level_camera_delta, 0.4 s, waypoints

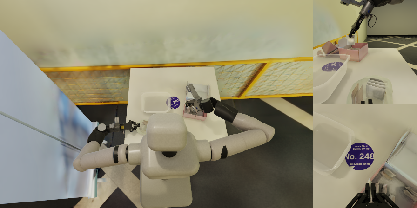R 206 1131 591, -31 81 50, 88 5 47, 3. L -163 1224 446, 97 17 18, 19 1 -98, 7. Camera 1290, -2 89 46, 100 2 0

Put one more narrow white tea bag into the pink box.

R609510496502519495497 L499503498500500502501
